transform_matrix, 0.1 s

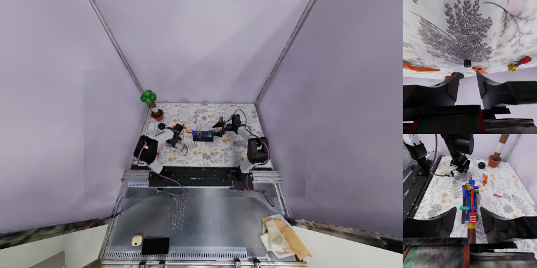R 324 -100 163, 2 98 -18, 100 -1 8, 67. L 305 276 47, 20 28 -94, -82 57 -1, 45. Camera -175 -4 972, 50 0 -87, 1 -100 0
right matrix: -0.076 0.997 0.022 0.324 0.178 -0.008 0.984 -0.100 0.981 0.079 -0.177 0.163; gripper: 0.067
left matrix: -0.531 -0.822 0.205 0.305 -0.774 0.569 0.278 0.276 -0.345 -0.011 -0.938 0.047; gripper: 0.045

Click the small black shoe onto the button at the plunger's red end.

right matrix: -0.079 0.997 0.022 0.324 0.178 -0.008 0.984 -0.100 0.981 0.082 -0.177 0.163; gripper: 0.066
left matrix: -0.526 -0.824 0.209 0.312 -0.780 0.566 0.268 0.278 -0.340 -0.022 -0.940 0.031; gripper: 0.044
